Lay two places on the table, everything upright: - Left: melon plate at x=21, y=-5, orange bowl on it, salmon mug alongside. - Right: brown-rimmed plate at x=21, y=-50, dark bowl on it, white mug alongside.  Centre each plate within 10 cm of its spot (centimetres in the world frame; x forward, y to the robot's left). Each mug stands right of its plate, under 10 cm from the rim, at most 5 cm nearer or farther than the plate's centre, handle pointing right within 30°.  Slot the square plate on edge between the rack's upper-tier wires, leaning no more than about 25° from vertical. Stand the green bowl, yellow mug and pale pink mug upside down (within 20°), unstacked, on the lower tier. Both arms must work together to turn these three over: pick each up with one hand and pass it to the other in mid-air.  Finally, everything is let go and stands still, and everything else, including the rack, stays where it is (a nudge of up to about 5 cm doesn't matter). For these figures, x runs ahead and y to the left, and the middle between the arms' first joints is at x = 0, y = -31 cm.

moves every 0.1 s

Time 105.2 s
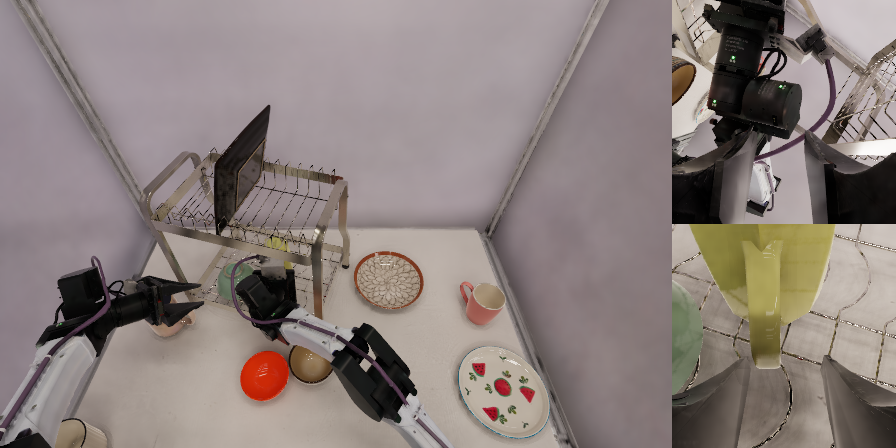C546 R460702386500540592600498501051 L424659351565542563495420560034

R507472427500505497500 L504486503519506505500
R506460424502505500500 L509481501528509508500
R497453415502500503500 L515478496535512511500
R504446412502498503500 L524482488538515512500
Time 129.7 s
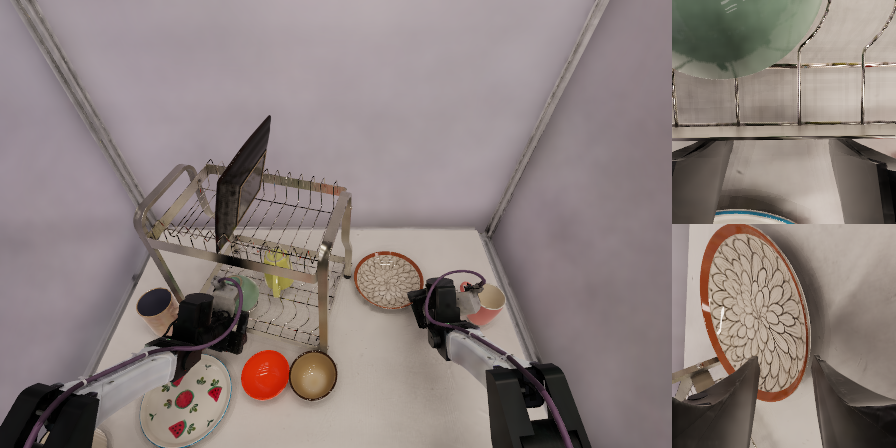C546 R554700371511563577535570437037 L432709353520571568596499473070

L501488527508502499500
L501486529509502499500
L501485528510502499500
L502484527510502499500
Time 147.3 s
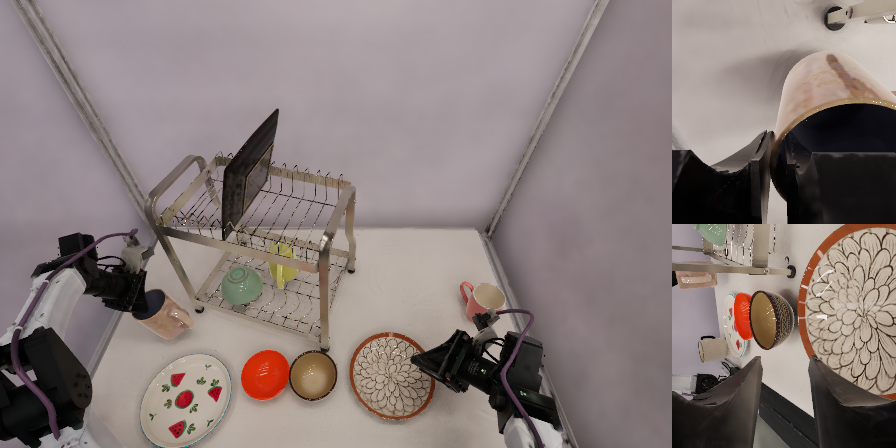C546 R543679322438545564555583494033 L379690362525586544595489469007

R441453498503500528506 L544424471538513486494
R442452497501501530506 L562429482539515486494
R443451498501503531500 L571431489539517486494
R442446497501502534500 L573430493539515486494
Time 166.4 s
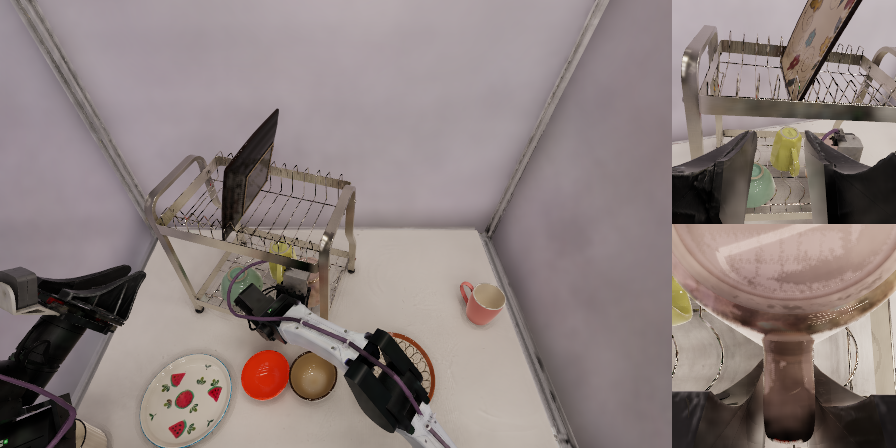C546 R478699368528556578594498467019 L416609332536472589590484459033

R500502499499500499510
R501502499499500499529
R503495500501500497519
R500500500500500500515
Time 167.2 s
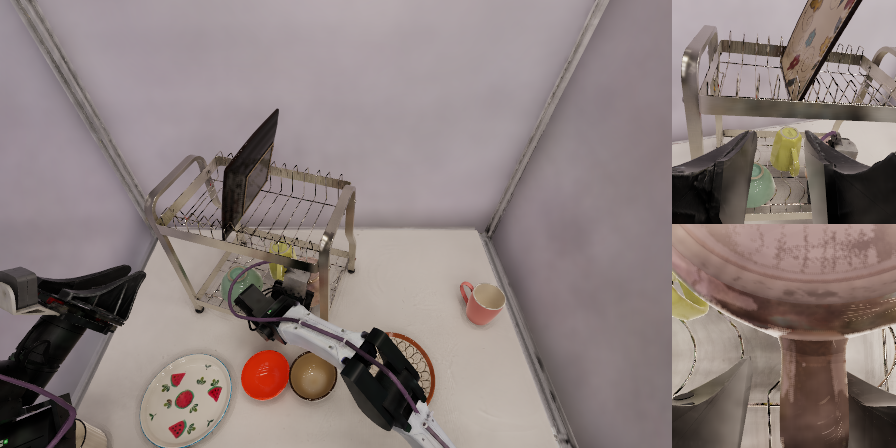C546 R473703369522560577594509466047 L416609332536472589590484459033

R506497497499499495500
R507497497499499494500
R507497497500499494500
R507497497500499494500
R510493495500499492500
R512489494500499490500
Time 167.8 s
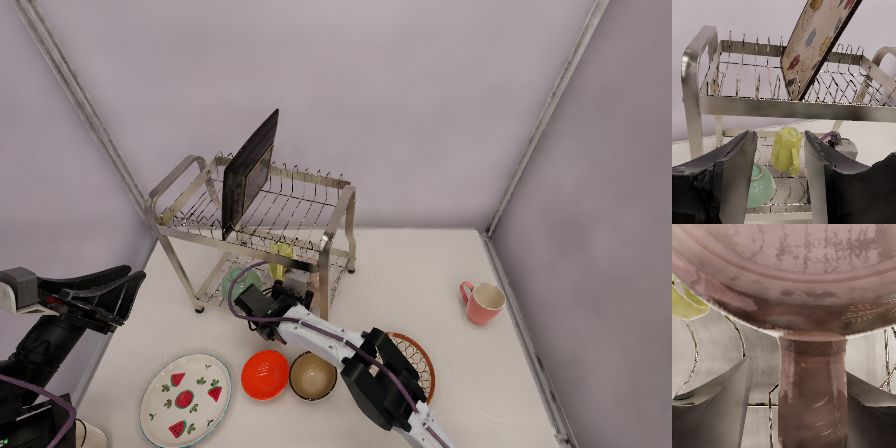C546 R473704369522560577594509467047 L416609332536472589590484459033

R515486493500499489509
R517481492501500488509
R520478491501500486512
R524476489500501484506
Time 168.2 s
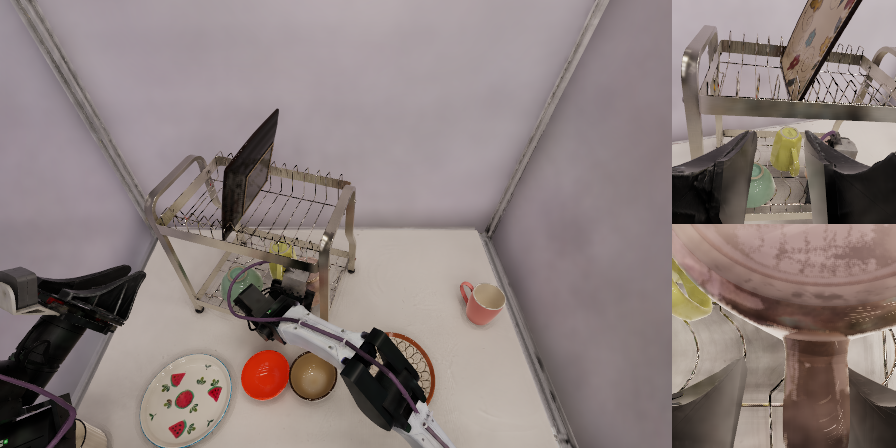C546 R473703369522559578594508467056 L416609332536472589590484459033

R523473486500501485506
R522472483500501485500
R518471481500501487500
R517469479500501488500
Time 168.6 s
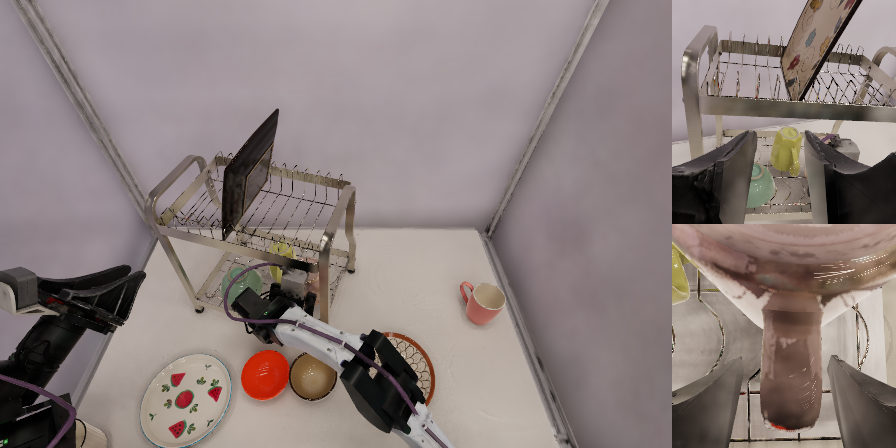C546 R476702365528559576595496468062 L416609332536472589590484459033

R509464482503501494500
R502461484505501497500
R500461480505500497500
R498460476504500498500
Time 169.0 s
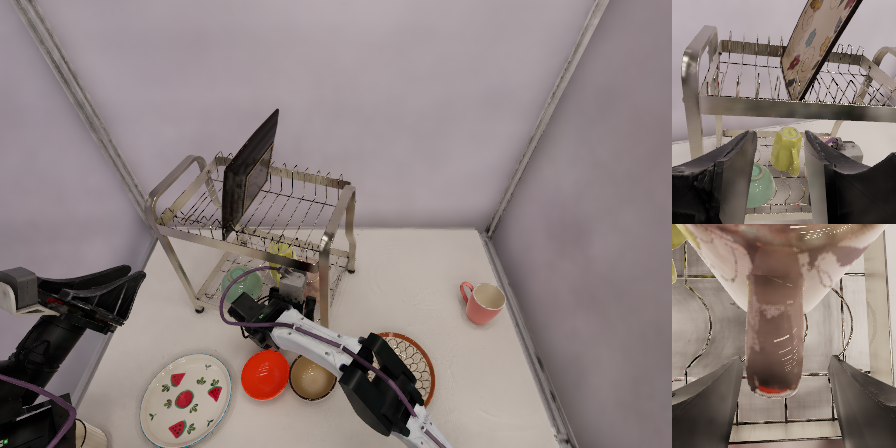C546 R477701361531559575594492467062 L416609332536472589590484459033

R496460477505500499500
R493460479506500502500
R491461479506500503500
R490463478505499503500
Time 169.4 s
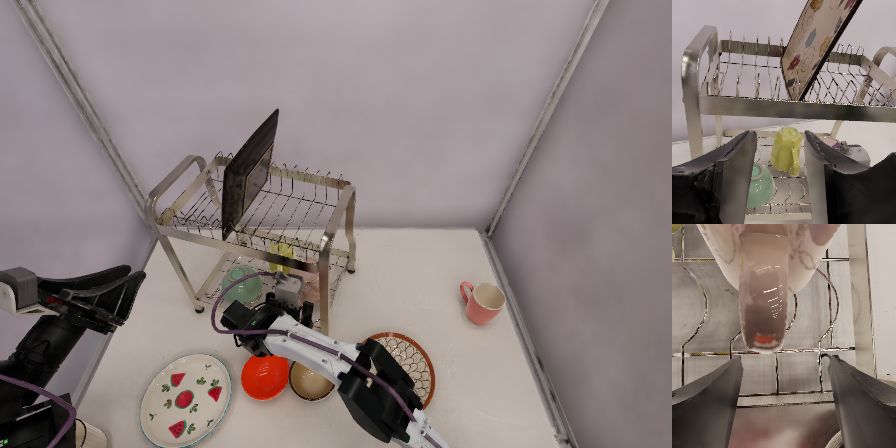C546 R476698356534557575593490466062 L416609332536472589590484459033

R489465478505499503500
R489467477504499503500
R489468477504499504500
R489470476503499504500
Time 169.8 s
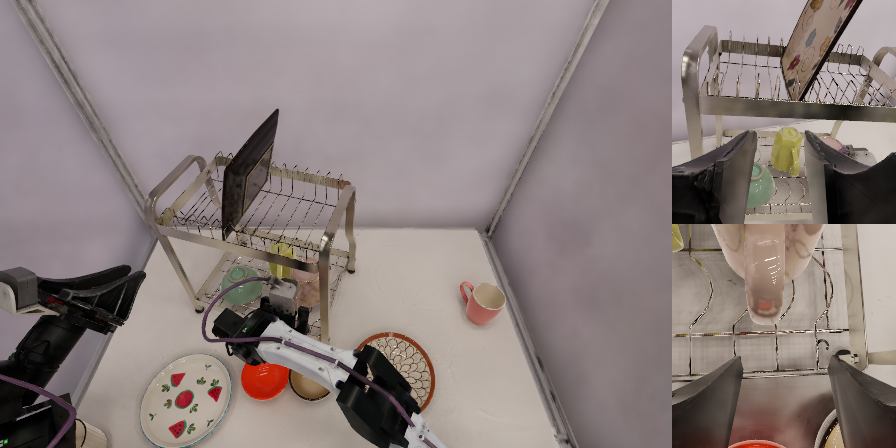C546 R475695352534555576593490465062 L416609332536472589590484459033

R491473481502499504500
R491475481501498504500
R491476483501498504500
R492474488504499505500
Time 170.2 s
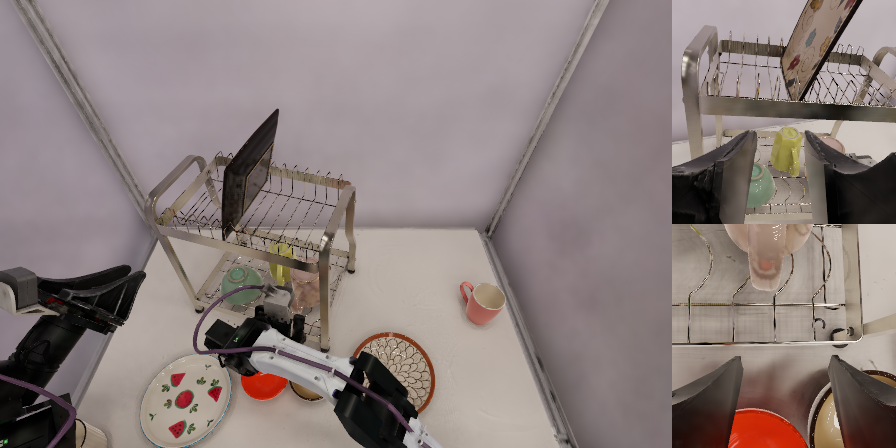C546 R473695346533557575594487468062 L416609332536472589590484459033

R494473495505501506500
R494472496506501506500
R493471496506501506500
R493472494506501506500
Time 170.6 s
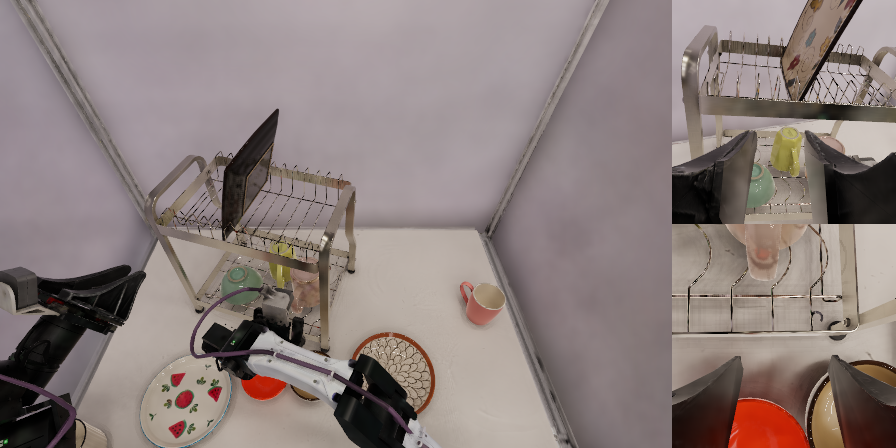C546 R473694344534557575594488467062 L416609332536472589590484459033

R493473495506500506500
R494476498506500505500
R495476501506501505500
R497476502506501505500
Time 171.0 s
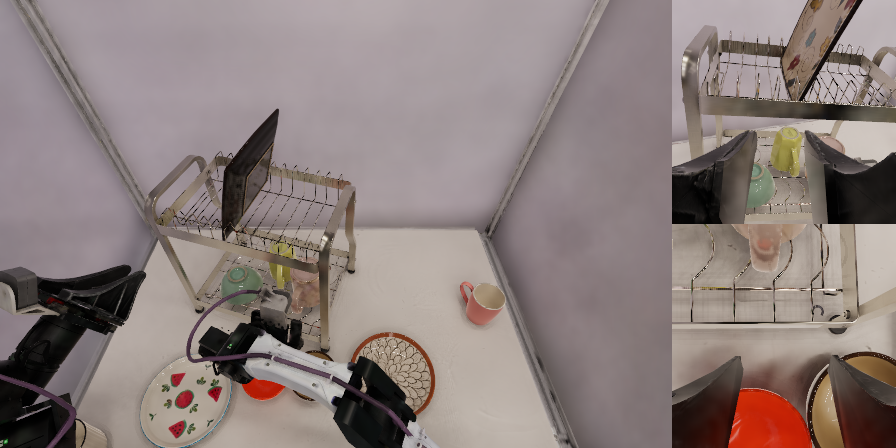C546 R472693343533557575594488468062 L416609332536472589590484459033

R497476502506501505500
R496478502506500505500
R497478502505500504500
R497479503505500504500
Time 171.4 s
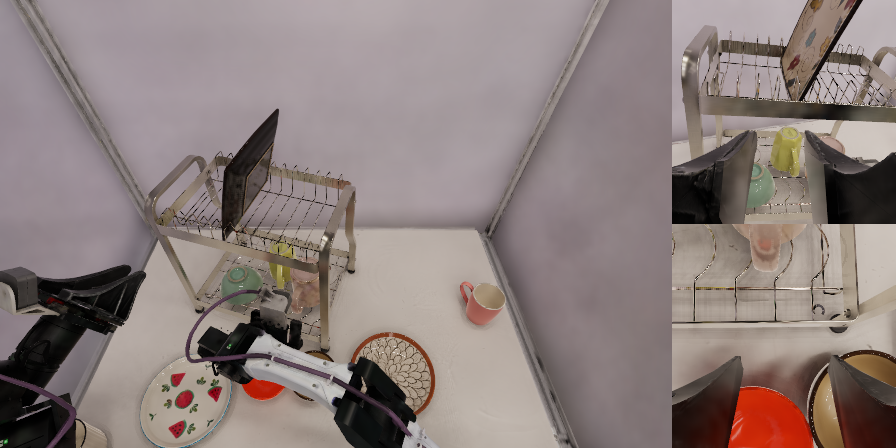C546 R471693342533557575594489467062 L416609332536472589590484459033

R498480503505500504500
R500483503504500503500
R501490503503501501500
R501498502
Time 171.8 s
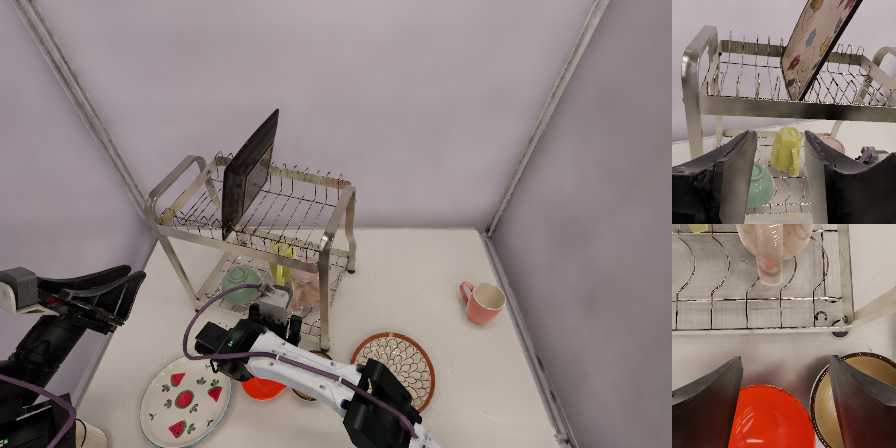C546 R471687343530556577594495467062 L416609332536472589590484459033

R501505501
R501509500
R501510499499500497500
R501510500
R501510500
R501510499
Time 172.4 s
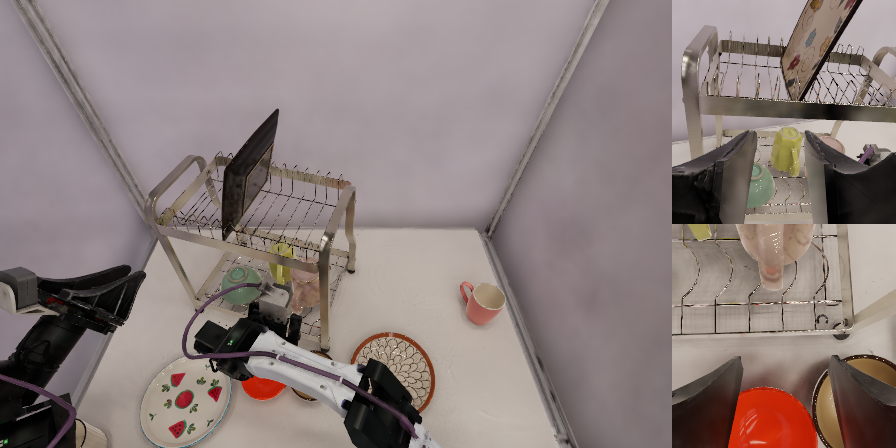C546 R471685343530555578594496466062 L416609332536472589590484459033

R500509499
R500508499
R501506499
R501502500
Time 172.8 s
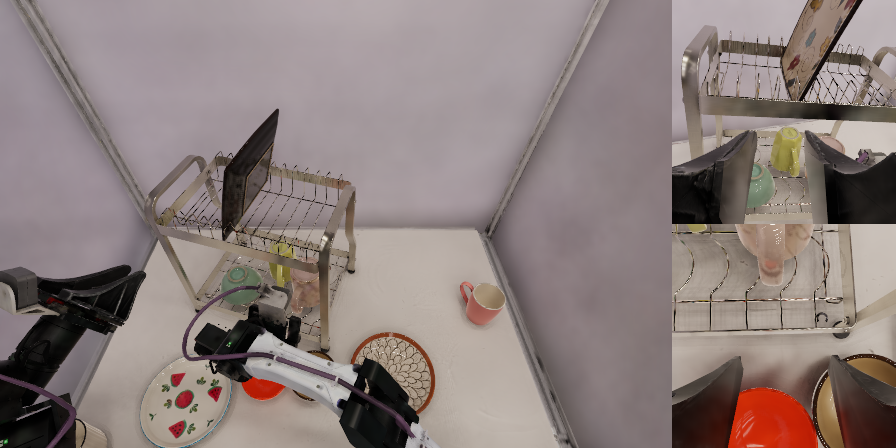C546 R471688343531555578594494466062 L416609332536472589590484459033

hold
hold
R506504484494504504500
R512508468488507509500
R511508450484511518488
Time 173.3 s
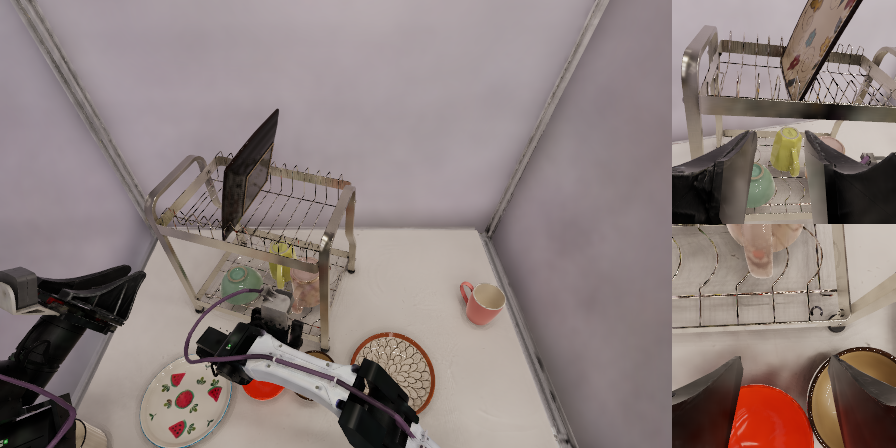C546 R473691340534557574593493463061 L416609332536472589590484459033

R506502438482513528488
R505491436483515537479
R506486437483517542487
R518493450483518539491
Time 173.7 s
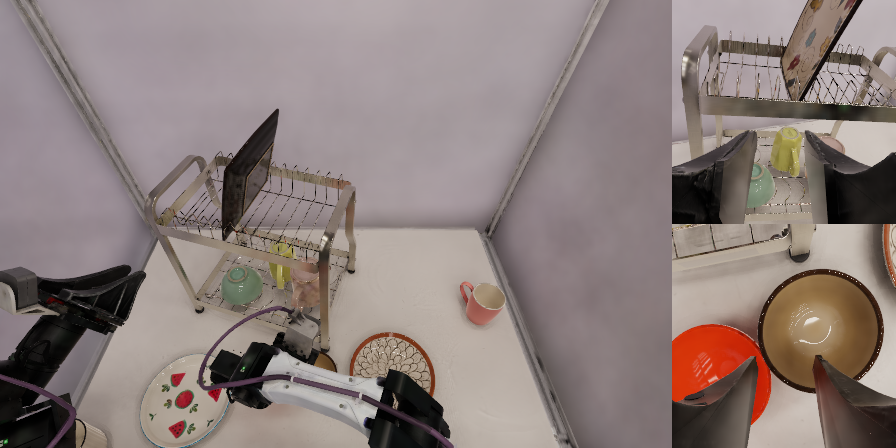C546 R480692322527574561588507452039 L416609332536472589590484459033

R525502462483518535500
R532511476485517526500
R537515487486516520500
R530512494489513514500
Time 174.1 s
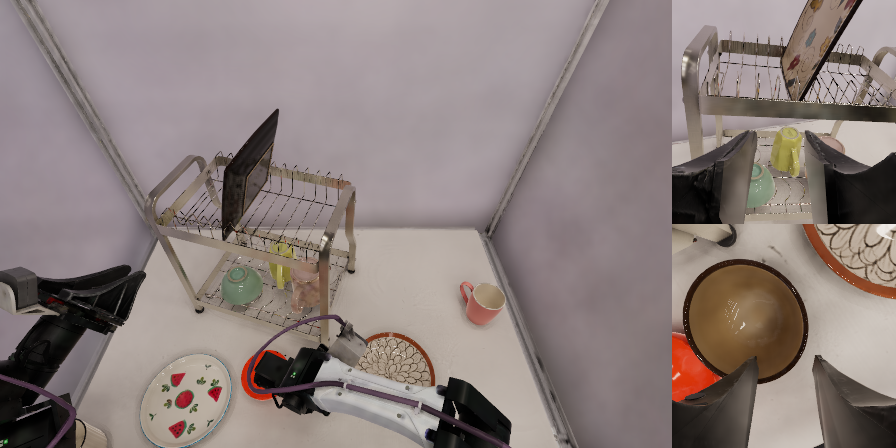C546 R493695315523584549578514439039 L416609332536472589590484459033

R523508495491510510500
R507501495494505509500
R498498496496503508500
R494496496497501508500
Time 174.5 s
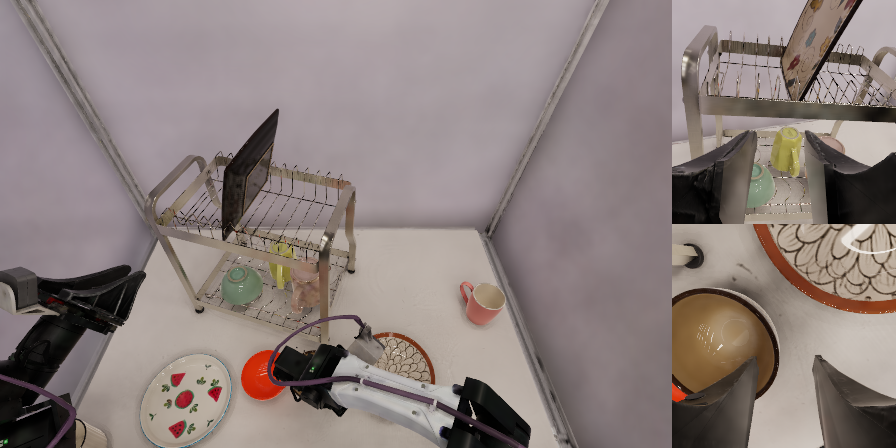C546 R500698315524587543572513432039 L416609332536472589590484459033

R494496497497501508500
R494496496497501507500
R495495496497501507500
R496495497497501506500
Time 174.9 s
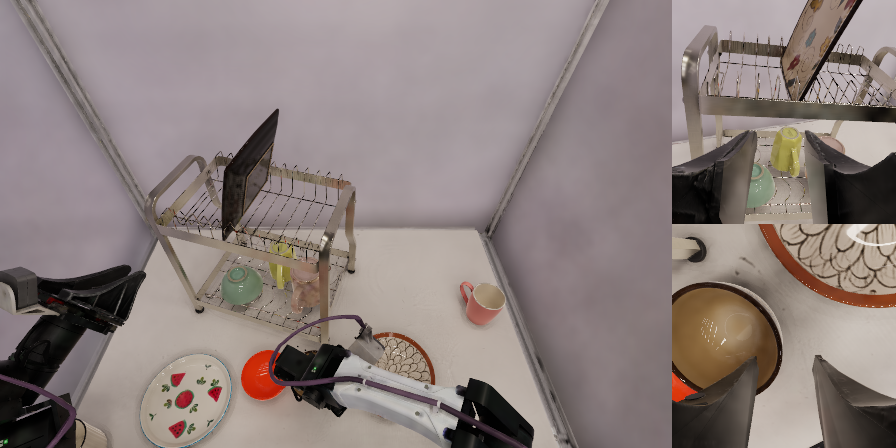C546 R499697314521589541572515432039 L416609332536472589590484459033

R497497498498501504500
hold
R499502499
hold
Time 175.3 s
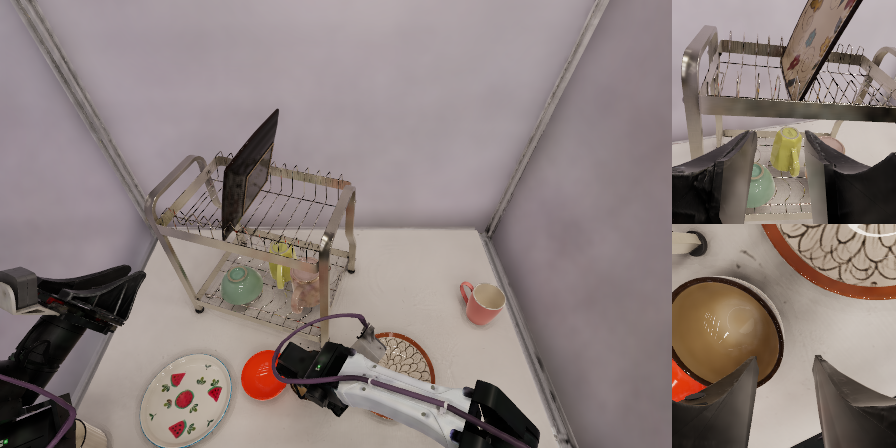C546 R499697313519590540570516431039 L416609332536472589590484459033

hold
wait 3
R499511504
R497519506
R497521506
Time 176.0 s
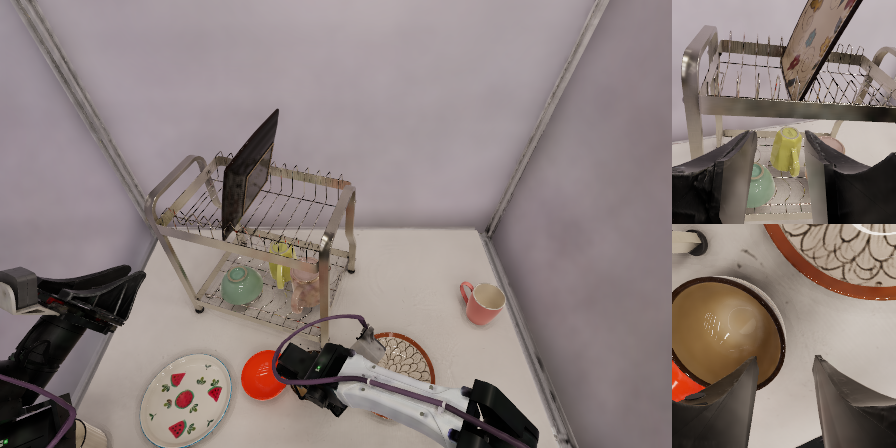C546 R498699314518590540570517431039 L416609332536472589590484459033

R497523506
R497520506
R497518506501499499500
R498516505
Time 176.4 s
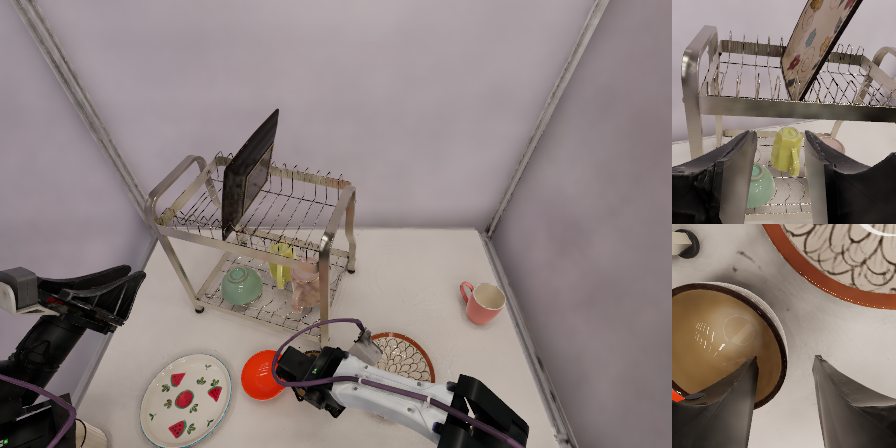C546 R498703315518590540570517431039 L416609332536472589590484459033

R499515504
R499513504
R500513504
R500514504
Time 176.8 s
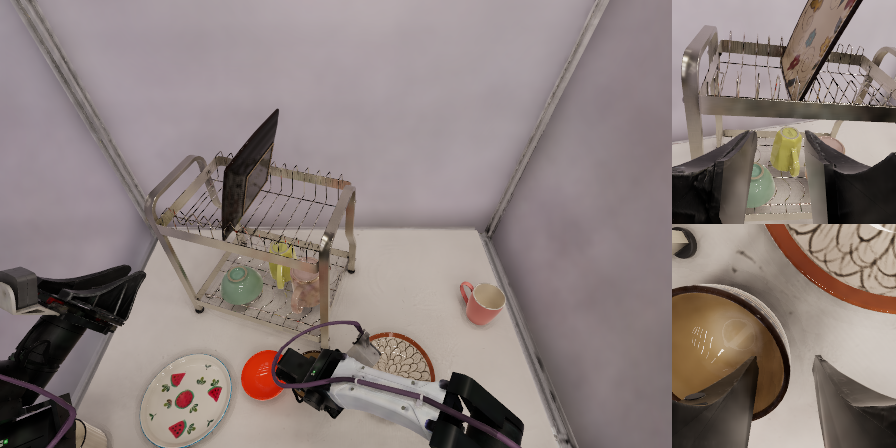C546 R497707315518590540570517431039 L416609332536472589590484459033

R501514504
R501511503500500498484
R502508503500500498484
R502506502500500498488
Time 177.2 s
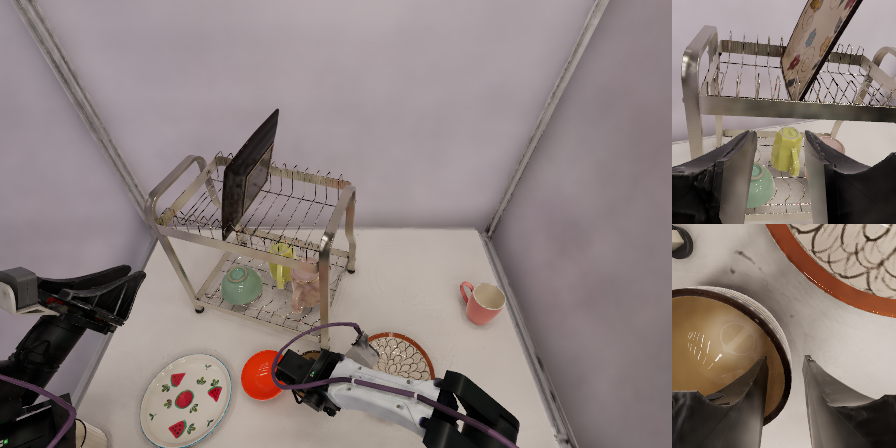C546 R496709316517590540570518431023 L416609332536472589590484459033

R503505502
R503505502
R503505502500499497500
R503505501500499497489
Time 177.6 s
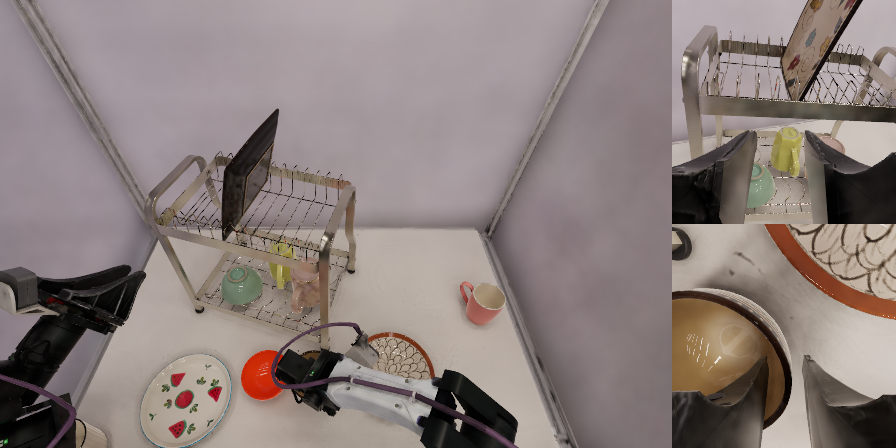C546 R496709316518590540570517430022 L416609332536472589590484459033

R503503501500499498489
R502500501501499499492
R502500501
R502499501
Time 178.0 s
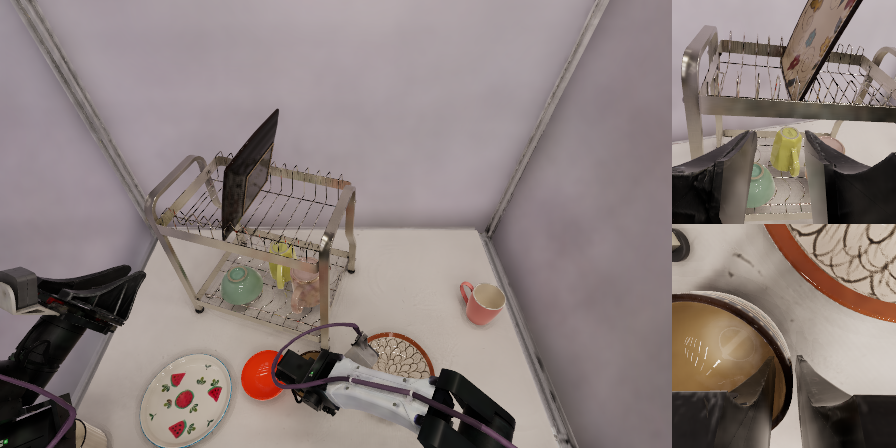C546 R496710316518590540570517431013 L416609332536472589590484459033

R502499501
R502498501501500499488
R501498500500500499488
R501499499500500499491
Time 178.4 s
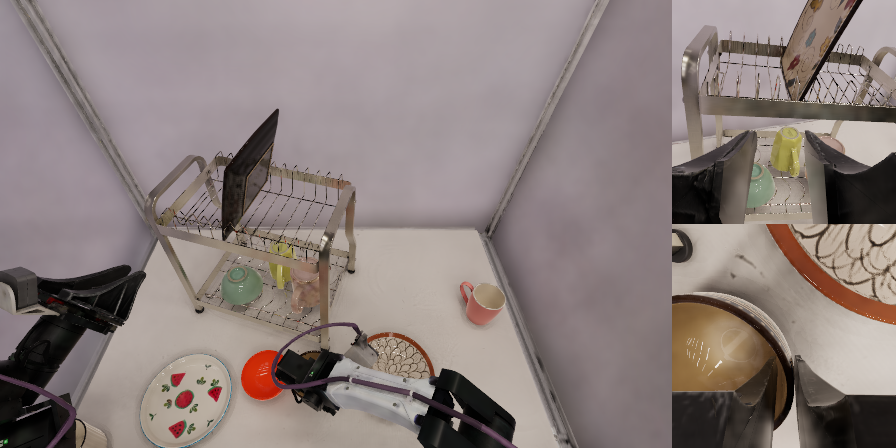C546 R496710316518589541570517431010 L416609332536472589590484459033

R501499499500500499491
R501499499500500499491
hold
hold
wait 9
